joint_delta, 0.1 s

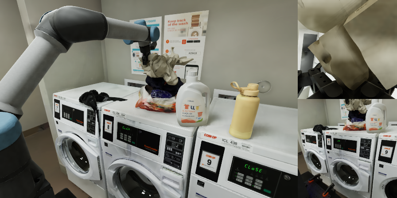R joints -183 -48 48 -113 -86 70, 872 104 298, 39 4 -92, -87 -30 -39, 85. Camera -34 -497 402, 79 52 -33, 55 -84 0

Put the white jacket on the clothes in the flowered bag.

R499480496523501498501
